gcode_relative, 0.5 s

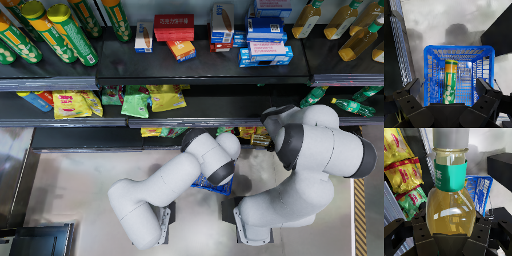R 353 -368 22, 5 21 -98, -97 23 0, 56. L 298 -147 -214, -5 -29 -96, -98 22 -1, 85. Camera 0 45 1150, 36 0 -93, -1 -100 0

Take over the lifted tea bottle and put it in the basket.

T1 G91 G1 X-3.0 Y49.7 Z-16.6 A2.9 B-0.7 C0.0 S20.3
T2 G91 G1 X16.9 Y34.3 Z39.2 A-4.4 B1.2 C-0.1 S84.7
